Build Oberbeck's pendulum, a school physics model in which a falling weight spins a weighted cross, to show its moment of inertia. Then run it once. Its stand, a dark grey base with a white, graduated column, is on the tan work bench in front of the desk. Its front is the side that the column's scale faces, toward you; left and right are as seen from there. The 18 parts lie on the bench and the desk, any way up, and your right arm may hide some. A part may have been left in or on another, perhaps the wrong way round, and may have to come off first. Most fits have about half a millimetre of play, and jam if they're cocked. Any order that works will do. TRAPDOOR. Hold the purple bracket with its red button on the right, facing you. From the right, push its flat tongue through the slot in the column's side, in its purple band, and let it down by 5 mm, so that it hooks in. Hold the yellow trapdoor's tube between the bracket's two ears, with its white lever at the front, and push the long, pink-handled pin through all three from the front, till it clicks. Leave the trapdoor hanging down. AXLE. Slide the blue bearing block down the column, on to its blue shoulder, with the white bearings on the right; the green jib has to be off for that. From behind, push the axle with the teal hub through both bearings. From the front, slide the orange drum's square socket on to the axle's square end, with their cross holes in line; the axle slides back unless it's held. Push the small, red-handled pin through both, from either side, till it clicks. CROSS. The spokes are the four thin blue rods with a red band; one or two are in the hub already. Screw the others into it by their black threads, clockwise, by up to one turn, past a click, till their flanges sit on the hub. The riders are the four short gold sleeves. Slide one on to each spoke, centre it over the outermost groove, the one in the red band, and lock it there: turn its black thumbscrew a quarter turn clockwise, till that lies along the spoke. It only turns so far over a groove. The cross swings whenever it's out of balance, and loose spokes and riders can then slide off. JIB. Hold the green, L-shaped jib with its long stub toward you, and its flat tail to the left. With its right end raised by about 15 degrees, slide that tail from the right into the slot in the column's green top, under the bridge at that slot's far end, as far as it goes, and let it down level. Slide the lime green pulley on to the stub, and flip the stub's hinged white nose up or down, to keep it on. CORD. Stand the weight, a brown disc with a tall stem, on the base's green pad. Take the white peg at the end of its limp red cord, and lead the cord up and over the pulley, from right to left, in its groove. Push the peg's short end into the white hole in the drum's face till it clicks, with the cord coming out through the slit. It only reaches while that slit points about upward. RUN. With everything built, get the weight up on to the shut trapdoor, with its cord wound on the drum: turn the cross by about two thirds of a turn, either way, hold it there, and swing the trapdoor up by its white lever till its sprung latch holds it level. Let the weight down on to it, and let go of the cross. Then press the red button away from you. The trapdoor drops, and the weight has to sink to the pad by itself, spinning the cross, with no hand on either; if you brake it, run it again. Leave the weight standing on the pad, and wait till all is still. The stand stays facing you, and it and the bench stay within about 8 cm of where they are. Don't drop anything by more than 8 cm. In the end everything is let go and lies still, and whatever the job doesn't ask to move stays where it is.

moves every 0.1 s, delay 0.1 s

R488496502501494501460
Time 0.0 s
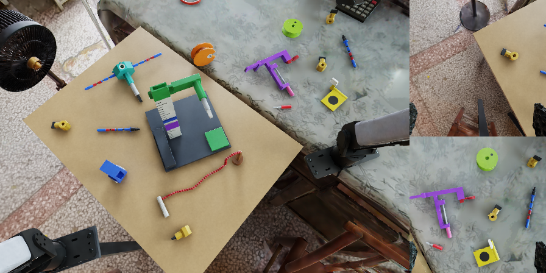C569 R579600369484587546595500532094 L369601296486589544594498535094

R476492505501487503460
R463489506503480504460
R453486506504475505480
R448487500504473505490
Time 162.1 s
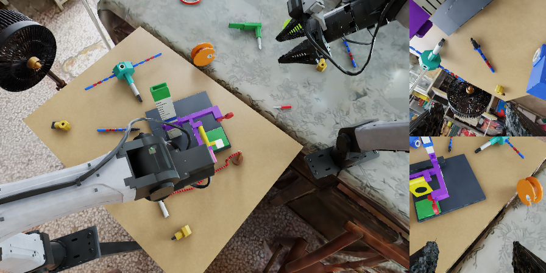C569 R538616346420560501501500600060 L455639294463578551459535416051

L467503478470507497500
L470505477471508495500
L472507477473508493500
L473514476475509492500
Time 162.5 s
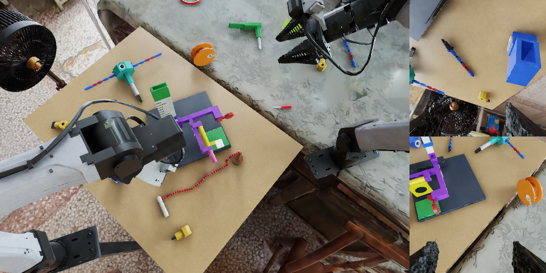C569 R538616346420560501501500600060 L446640291468590531458516411051

L477518478478509490500
L485516481483508491500
L493515486488507492500
L498515489492506494500
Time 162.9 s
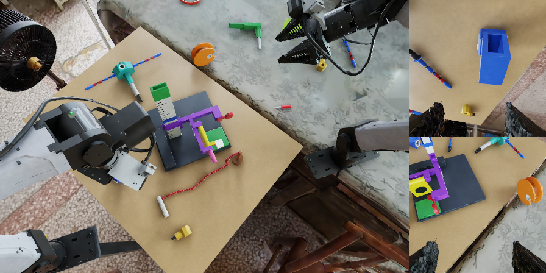C569 R538616346420560501501500600060 L439644288474595517456504410051

L498515491494504496500
L497513492496503497500
L497510493497502497500
L497510492496502497500
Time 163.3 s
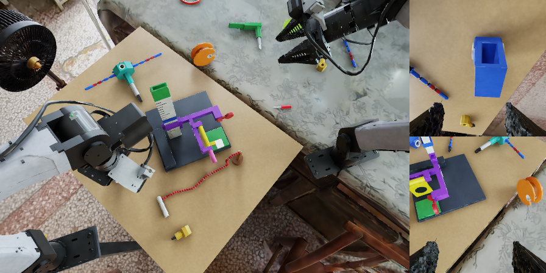C569 R538616346420560501501500600060 L438649287475596515454502411051

L496509492496502497500
L496509492497502497500
L496507492497502497500
L498504492497502497500
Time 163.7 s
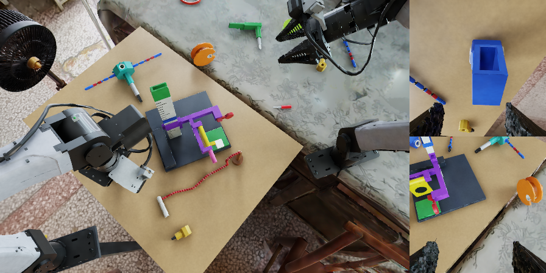C569 R538616346420560501501500600060 L437652287475596514454501411051

L499501492497501497500
L499500491497501497500
L498500491497501498500
L498500491497501498500
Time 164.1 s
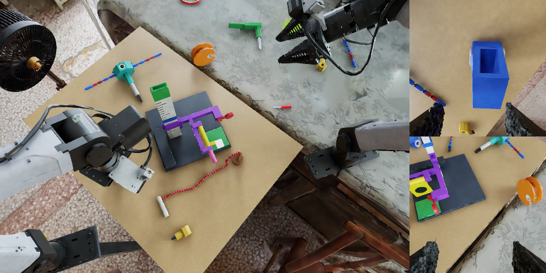C569 R538616346420560501501500600060 L437652287477596514454501411051

L498500492498501498500
L498500494
L499500497
hold
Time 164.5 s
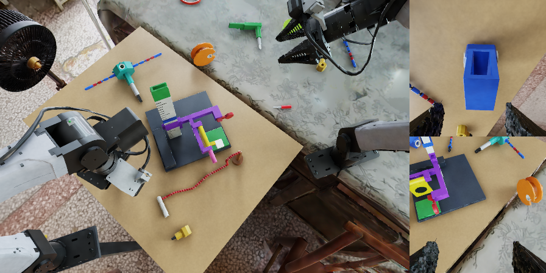C569 R538616346420560501501500600060 L437652285479597513453501412051

hold
hold
L499509501
L499516503500500502500
L500519504
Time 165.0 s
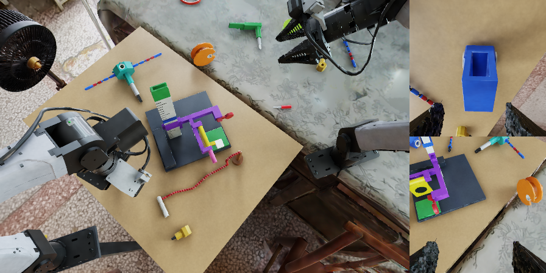C569 R538616346420560501501500600060 L436653285478597512453500412051

L500518505
L499518505
L497517504
L499513505
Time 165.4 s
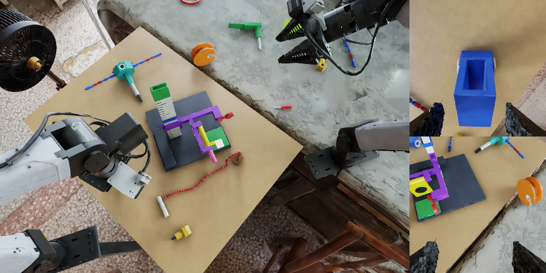C569 R538616346420560501501500600060 L436658285478597512453500412051

L499512504
L498512504
L497513503
L497511503
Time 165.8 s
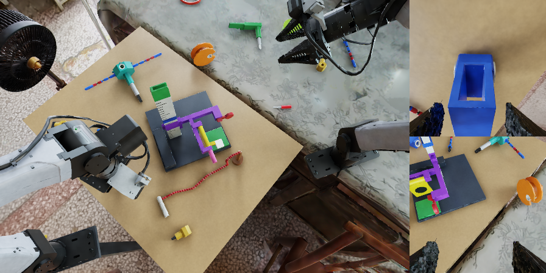C569 R538616346420560501501500600060 L435660285479597512453500412051

L498510504
L499508503
L499506503
L500505503
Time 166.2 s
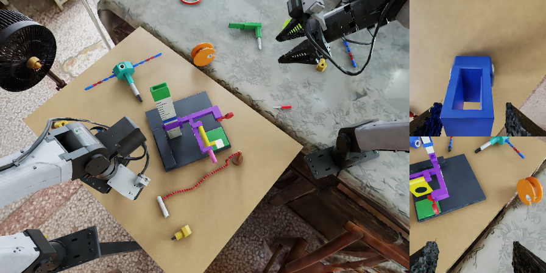C569 R538616346420560501501500600060 L434661285479597512453500412051

L500504503
L499504503
L499504503
L499504502
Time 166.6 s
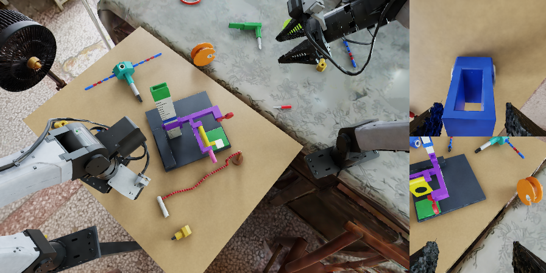C569 R538616346420560501501500600060 L435662285479597512453501412051

L499504502
L499502501
hold
hold
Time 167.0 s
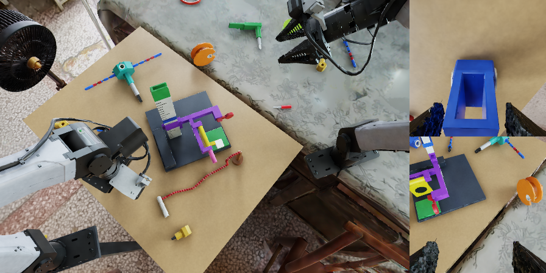C569 R538616346420560501501500600060 L435663285478597511453500412051

hold
L499500501500500501495
L499500501500500501495
L499500500500500501494
L500499500500500500494
